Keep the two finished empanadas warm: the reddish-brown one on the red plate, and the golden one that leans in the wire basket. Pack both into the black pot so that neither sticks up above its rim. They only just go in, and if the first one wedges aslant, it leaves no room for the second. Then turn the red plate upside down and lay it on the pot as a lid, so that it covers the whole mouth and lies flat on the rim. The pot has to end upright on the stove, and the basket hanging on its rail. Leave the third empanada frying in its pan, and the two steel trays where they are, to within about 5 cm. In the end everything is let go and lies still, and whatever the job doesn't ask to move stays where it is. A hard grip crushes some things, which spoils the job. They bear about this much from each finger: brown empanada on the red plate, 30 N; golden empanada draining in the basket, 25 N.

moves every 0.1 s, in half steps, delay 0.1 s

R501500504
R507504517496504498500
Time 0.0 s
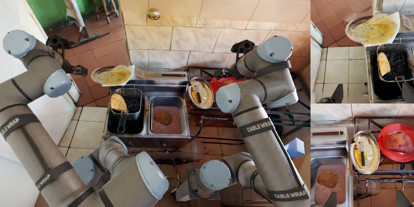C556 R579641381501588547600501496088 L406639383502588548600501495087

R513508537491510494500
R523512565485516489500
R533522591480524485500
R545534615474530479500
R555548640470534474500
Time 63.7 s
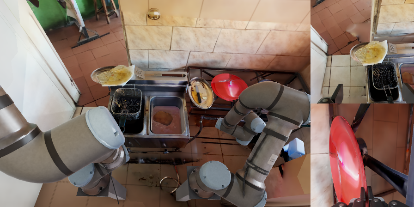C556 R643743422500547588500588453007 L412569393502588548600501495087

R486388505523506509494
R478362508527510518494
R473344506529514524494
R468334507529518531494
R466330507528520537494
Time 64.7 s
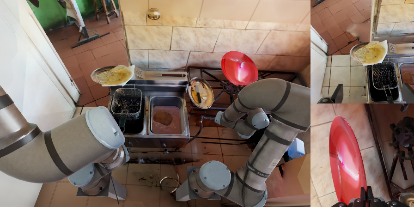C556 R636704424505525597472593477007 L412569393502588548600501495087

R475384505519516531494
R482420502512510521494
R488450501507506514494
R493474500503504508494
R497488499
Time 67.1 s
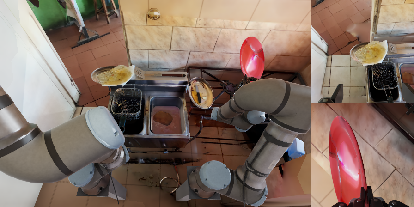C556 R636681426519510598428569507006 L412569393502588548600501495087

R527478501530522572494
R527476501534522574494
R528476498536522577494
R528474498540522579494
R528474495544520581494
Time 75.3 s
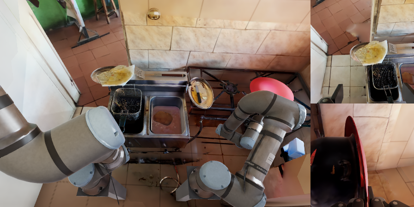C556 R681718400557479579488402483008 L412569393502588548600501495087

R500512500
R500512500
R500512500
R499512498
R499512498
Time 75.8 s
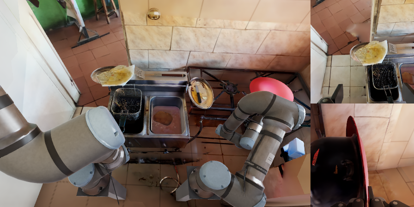C556 R681719400557479579488402483008 L412569393502588548600501495087

R499512498
R499512498
R499510498
R500508500
R500506500
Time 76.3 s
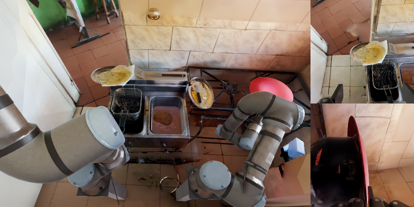C556 R681721400557479579488402483008 L412569393502588548600501495087

R500504500
hold
hold
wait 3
R493498490498500501540
R485498481498500501540
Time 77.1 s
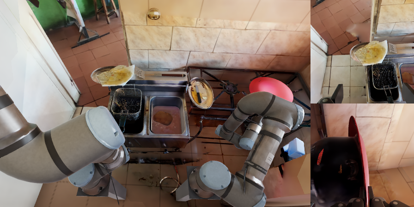C556 R681721400557479579488402483009 L412569393502588548600501495087

R482496478500500500540
R479488473500502500540
R477482470500502500540
R480482475498502501533
R482458478492502506518
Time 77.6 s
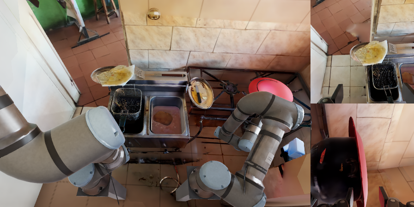C556 R679721397557480579489402484046 L412569393502588548600501495087

R485436481484502511512
R484400484473504521510
R483370485463506528500
R480352485458506531500
R479344483455508533500
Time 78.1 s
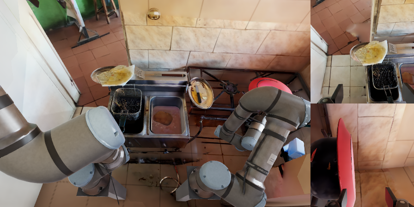C556 R677713394559490580495400492061 L412569393502588548600501495087

R480362482460506530500
R480380482465506527500
R484416484476504519500
R489446488485502510500
R494470492492502506500
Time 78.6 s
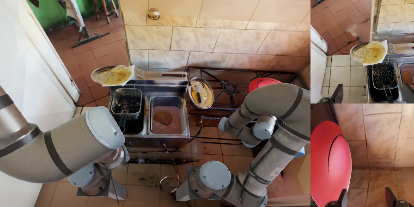C556 R674691393561518577511402514061 L412569393502588548600501495087

R497482495
R499490498
R499492498
R500494500
hold
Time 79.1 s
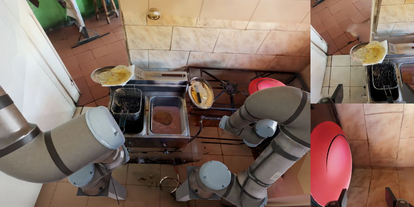C556 R674689392561521576513402517061 L412569393502588548600501495087

hold
hold
hold
hold
hold
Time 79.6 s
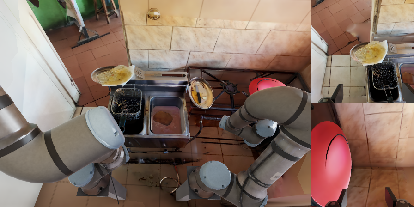C556 R674688392561521576513402517061 L412569393502588548600501495087

hold
hold
hold
hold
hold
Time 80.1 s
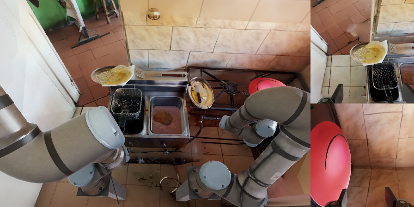C556 R674688392561521576513402516061 L412569393502588548600501495087

hold
hold
hold
hold
hold
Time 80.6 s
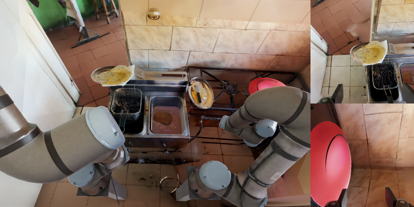C556 R674688392561521576513402517061 L412569393502588548600501495087

done
